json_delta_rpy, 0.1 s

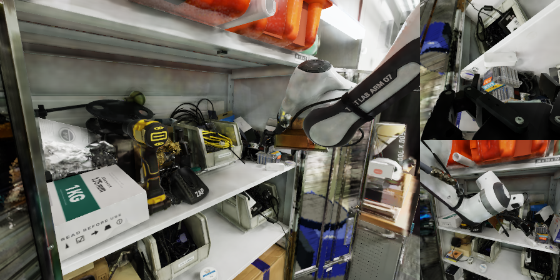R 678 -112 404, 52 -31 -80, 56 83 4, 87. Camera 167 442 603, 86 -46 -21, -47 -88 1

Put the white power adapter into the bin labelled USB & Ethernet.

{"arm": {"position": {"x": 1.0, "y": -0.7, "z": -1.1}, "rotation": {"roll": -0.3, "pitch": 0.0, "yaw": 0.0}, "grip": 0.99}}
